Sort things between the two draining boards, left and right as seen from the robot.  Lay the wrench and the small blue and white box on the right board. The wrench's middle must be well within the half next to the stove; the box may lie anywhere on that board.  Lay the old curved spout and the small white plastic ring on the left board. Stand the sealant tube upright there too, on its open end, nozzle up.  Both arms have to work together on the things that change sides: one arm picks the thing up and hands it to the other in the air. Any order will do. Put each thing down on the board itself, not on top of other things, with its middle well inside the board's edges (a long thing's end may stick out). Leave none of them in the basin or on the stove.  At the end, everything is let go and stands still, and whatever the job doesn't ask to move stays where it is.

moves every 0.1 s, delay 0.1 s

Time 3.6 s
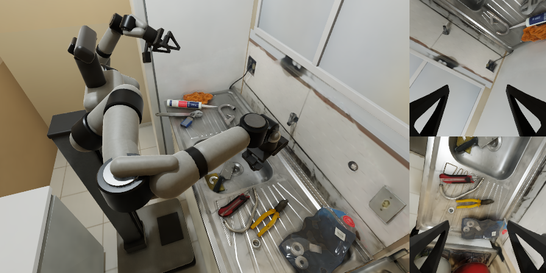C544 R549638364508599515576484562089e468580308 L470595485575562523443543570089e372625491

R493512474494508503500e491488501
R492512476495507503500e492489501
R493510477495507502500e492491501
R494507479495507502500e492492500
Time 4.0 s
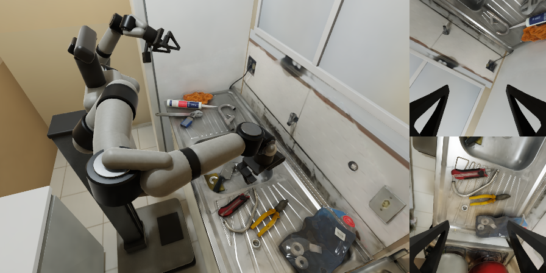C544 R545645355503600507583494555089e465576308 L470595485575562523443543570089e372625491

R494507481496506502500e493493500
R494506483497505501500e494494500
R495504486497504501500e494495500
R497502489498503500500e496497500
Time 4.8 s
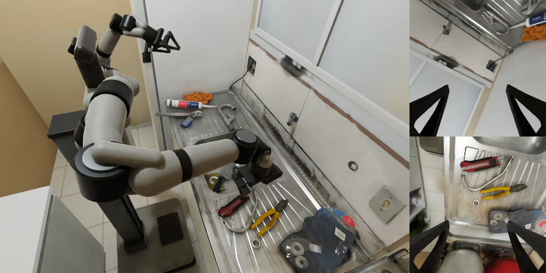C544 R541648346500600500588500548089e462573308 L470595485575562523443543570089e372625491

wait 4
Le500500500
L502500501e502500501
L505501502498501500500e504499503
L508501503496501500500e506498505
L510500503496501500500e507498506
L513499503496501500500e510496508
L515499504495501501500e511495510
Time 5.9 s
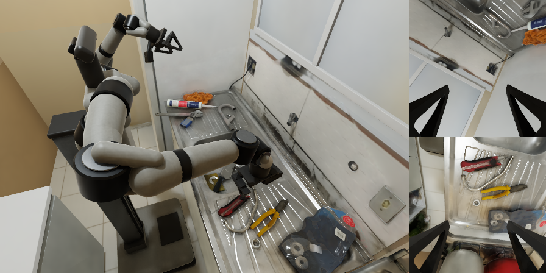C544 R541648346500600500588500548089e462573308 L472597486574564519444545569089e374625492

L517500504494502501500e512495510
L518500504494502501500e513494511
L520500504493501501500e514494511
L522500503493501501500e516492512
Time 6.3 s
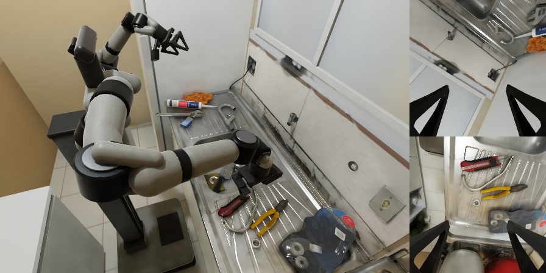C544 R541648346500600500588500548089e462573308 L479598488573568511444550566089e379623497

L523501502493502502500e517491512
L524502501493502503500e517489512
L524502501493501503500e517487512
L524503501494501504500e517486511
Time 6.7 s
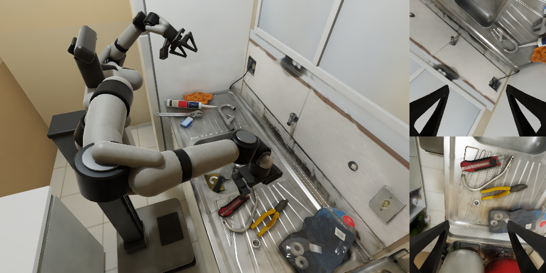C544 R541648346500600500588500548089e462573308 L488601488569572501442554561089e386620501

L524505500494500505500e518485511
L524506499494500505500e517484510
L523507498495500505500e516482509
L522510498495499506500e516481508
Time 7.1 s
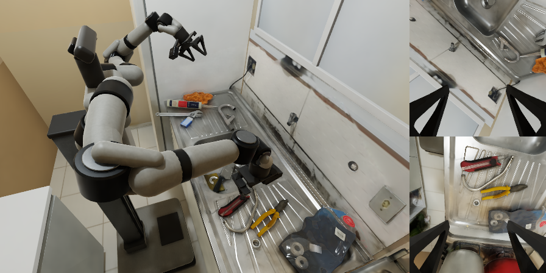C544 R541648346500600500588500548089e462573308 L498606487562578493438554556089e393614505

L520511498496499507500e515480508
L518512498497498508500e515479507
L516512499497497508500e513478505
L514513499498497507500e511477504
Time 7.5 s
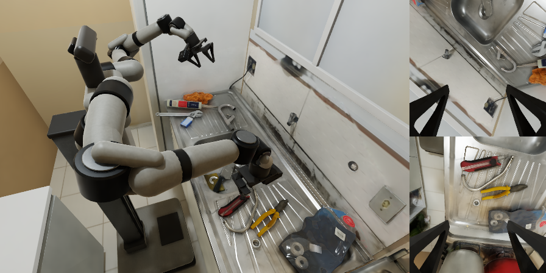C544 R541648346500600500588500548089e462573308 L505613486552585488430550552089e398607508

L511515501499497508500e509477503
L507517501499496509500e508477502
L505516502500495508500e506477500
L502516504501495508500e504478499
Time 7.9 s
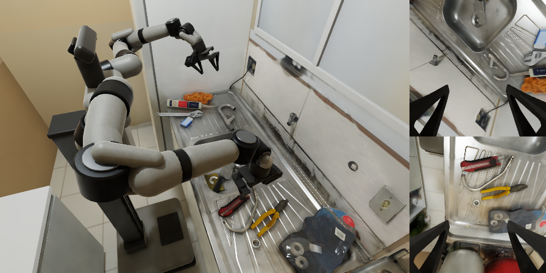C544 R541648346500600500588500548089e462573308 L508622485540591487422541547089e402599509

L498518505501495508500e503478499
L496518507501494508500e501478498
L493518508502494508500e500479497
L491517509503494507500e498480496
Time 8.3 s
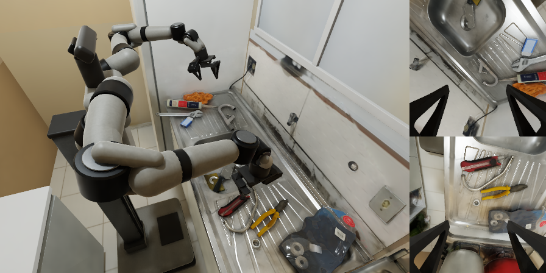C544 R541648346500600500588500548089e462573308 L506632485527596489414529541089e403591509

L489515509503494506500e497481496
L486516510503493507500e496482495
L485516510503493507500e495483495
L485514510503494506500e495484494
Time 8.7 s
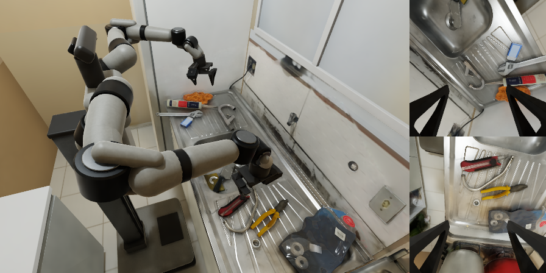C544 R541648346500600500588500548089e462573308 L500641488516598493408517535089e402584507

L485511512503494504500e494485494
L484511511503494504500e493487495
L483512510503495505500e493489495
L483511507502496505500e494490495
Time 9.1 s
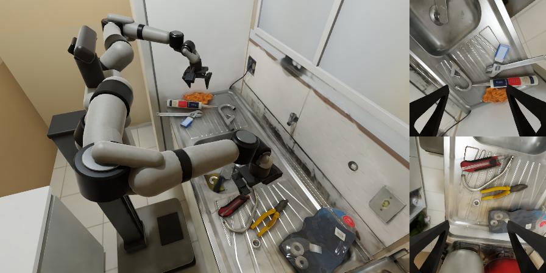C544 R541648346500600500588500548089e462573308 L493647491507600496404508528089e400579505

L487507509502495503500e494491495
L489505510503495502500e494492495
L489506508502496502500e495493496
L491504506502497501500e495495497
